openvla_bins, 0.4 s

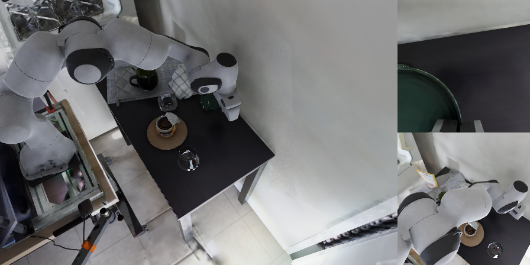R 101 -106 1180, 2 50 87, 40 79 -47, 3. Camera 1097, 0 -50 -87

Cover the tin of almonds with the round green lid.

92 138 119 132 135 125 1
